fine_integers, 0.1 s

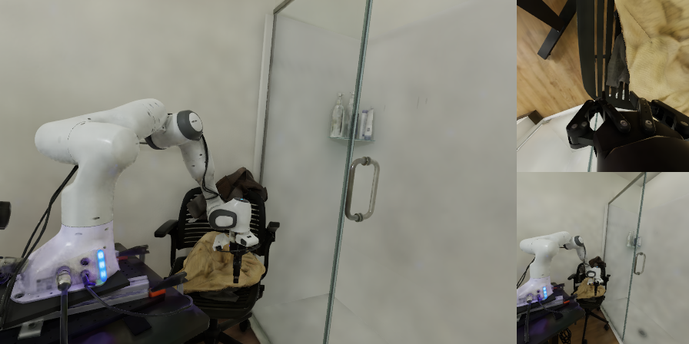R 559 27 -83, -2 -1 -100, 71 71 -2, 58. Camera -196 -744 518, 73 67 -12, 68 -73 7
55882,2655,-8332,-11979,-28922,202,5776

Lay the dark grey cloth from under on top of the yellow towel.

56280,2803,-11137,-12390,-28816,-17,5819
